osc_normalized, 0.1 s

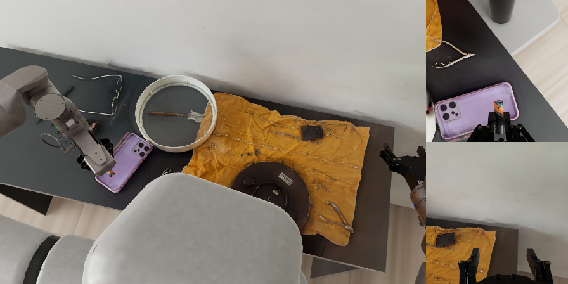R 426 -353 179, 81 14 -57, 16 -99 0, 70. L 246 315 76, -21 -30 -93, -82 57 0, 13. Camera 19 -18 1023, 35 9 -93, 25 -97 0

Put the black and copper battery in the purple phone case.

[0.000, 0.000, 0.000, 0.000, 0.000, 0.000, -1.00, -0.002, -0.002, -0.008, -0.002, 0.003, 0.000, 1.00]
